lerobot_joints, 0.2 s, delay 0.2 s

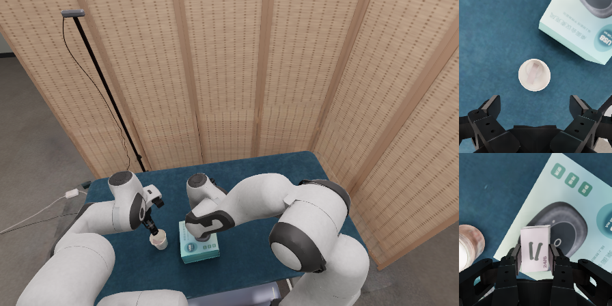R joints 24 7 20 -137 -4 144 143, 361 98 127, 0 1 -100, -62 78 1, 33. L joints 0 -36 13 -163 9 128 10, 321 316 215, 0 0 -100, -77 -64 0, 85. Camera -123 10 1106, 68 -4 -73, -6 -100 -1
{"right_j1.pos": 23.8, "right_j2.pos": 7.4, "right_j3.pos": 19.7, "right_j4.pos": -137.1, "right_j5.pos": -3.8, "right_j6.pos": 144.2, "right_j7.pos": 143.0, "right_grip.pos": 39, "left_j1.pos": -0.4, "left_j2.pos": -35.7, "left_j3.pos": 12.8, "left_j4.pos": -163.2, "left_j5.pos": 9.1, "left_j6.pos": 127.9, "left_j7.pos": 9.6, "left_grip.pos": 100}

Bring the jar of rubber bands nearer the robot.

{"right_j1.pos": 23.9, "right_j2.pos": 8.1, "right_j3.pos": 19.4, "right_j4.pos": -136.6, "right_j5.pos": -4.1, "right_j6.pos": 143.9, "right_j7.pos": 143.5, "right_grip.pos": 55, "left_j1.pos": -0.5, "left_j2.pos": -34.9, "left_j3.pos": 12.7, "left_j4.pos": -162.6, "left_j5.pos": 9.2, "left_j6.pos": 127.8, "left_j7.pos": 9.5, "left_grip.pos": 100}
